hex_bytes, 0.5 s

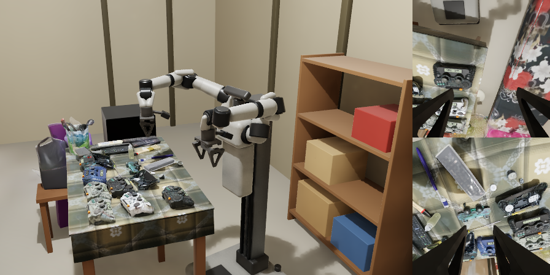R -282 617 1749, 0 100 0, 13 0 -99, 38. L 7 605 1396, 0 100 0, 55 0 -83, 89. Base. Camera 816, 0 34 94, 100 0 0

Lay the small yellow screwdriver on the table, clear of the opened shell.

6389949F6829803C8DC4280080080080080080002C800800800
